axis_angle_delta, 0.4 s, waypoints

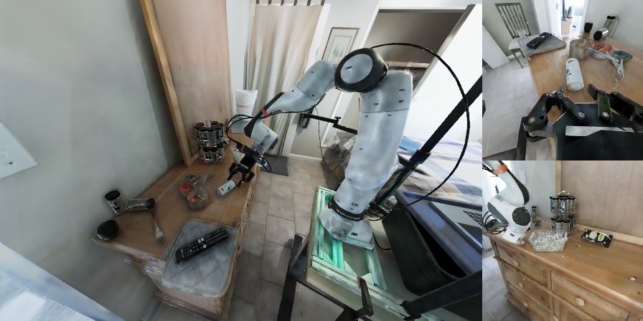R 510 120 313, 18 84 -51, 98 -20 1, 64. Camera 234 598 801, 38 -75 -54, -88 -47 4

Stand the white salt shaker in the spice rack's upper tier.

position: 0.3 1.0 -0.3; rotation: -0.71 0.42 -0.57 1.4
